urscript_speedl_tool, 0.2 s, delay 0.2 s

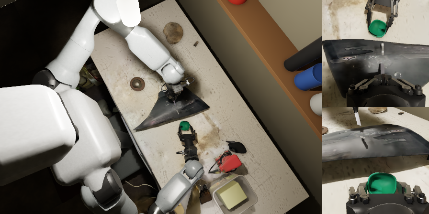R 154 1139 115, -8 58 81, 99 0 10, 63. L 79 1024 254, 10 97 -22, -92 1 -40, 8. Camera 1160, 0 98 20, 100 0 0

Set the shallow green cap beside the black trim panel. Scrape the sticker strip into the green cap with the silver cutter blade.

speedl(in_tool([0.009, -0.009, 0.016, 0.10, -0.03, -0.06]), a=5) # right
rq_move(92) # right
speedl(in_tool([0.000, 0.000, 0.000, 0.00, 0.00, 0.00]), a=5) # left
rq_move(255) # left
